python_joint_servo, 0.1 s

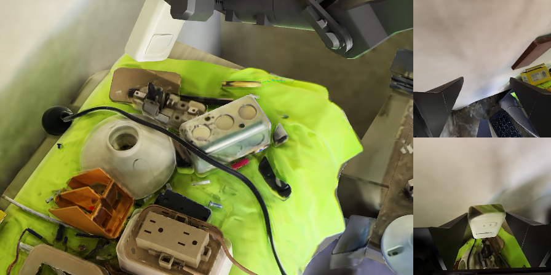R joints 0 107 55 29 -17 37, 509 -351 119, 88 28 -37, -3 -76 -64, 66. L joints 1 69 74 -45 -1 1, 347 405 292, 78 2 -62, 1 -100 -2, 86. Camera 9 51 806, 40 -35 -84, -68 -74 -2
right.servo_j([-0.002, 1.862, 0.957, 0.504, -0.289, 0.647])
right.gripper.move(0.066)
left.servo_j([0.009, 1.196, 1.296, -0.777, -0.010, 0.016])
left.gripper.move(0.086)

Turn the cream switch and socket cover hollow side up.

right.servo_j([0.003, 1.980, 0.875, 0.876, -0.277, 0.244])
right.gripper.move(0.064)
